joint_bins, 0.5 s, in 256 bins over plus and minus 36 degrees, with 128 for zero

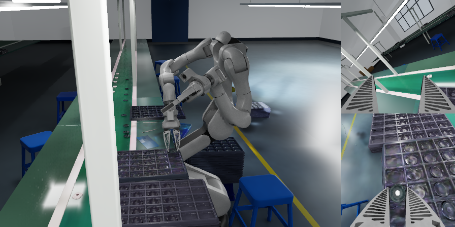R joints -22 -12 -87 -101 72 -62 -6, 325 239 98, -1 50 -87, 99 -9 -7, 42. L joints 100 7 -19 -166 90 71 -67, 370 561 463, 72 66 -20, 43 -66 -61, 119. Camera 496 1720 851, -10 -93 -34, -99 11 0

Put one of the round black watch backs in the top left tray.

141 138 112 131 124 130 134 75 128 128 128 128 128 128 128 252
